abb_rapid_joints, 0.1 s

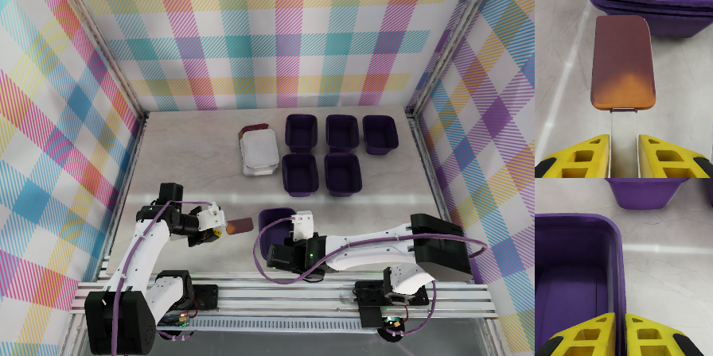R joints 81 88 49 -37 45 72, 161 -41 91, 72 5 -70, 6 -100 -2, 6. L joints -1 57 35 -54 36 74, 176 203 106, 17 -59 -79, -98 -20 -6, 16. Camera -159 26 947, 52 2 -85, -1 -100 -4
T_ROB_R: MoveAbsJ [81.3,88.2,48.8,-36.8,44.5,72.4], vmax, fine, tool0;
T_ROB_R: g_MoveTo 5.7;
T_ROB_L: MoveAbsJ [-0.9,57.0,35.1,-54.1,36.4,74.2], vmax, fine, tool0;
T_ROB_L: g_MoveTo 15.9;

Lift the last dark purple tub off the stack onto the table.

T_ROB_R: MoveAbsJ [81.3,83.2,48.9,-38.2,44.5,72.4], vmax, fine, tool0;
T_ROB_R: g_MoveTo 0.0;
T_ROB_L: MoveAbsJ [-1.7,56.8,34.9,-54.2,36.8,74.2], vmax, fine, tool0;
T_ROB_L: g_MoveTo 0.0;
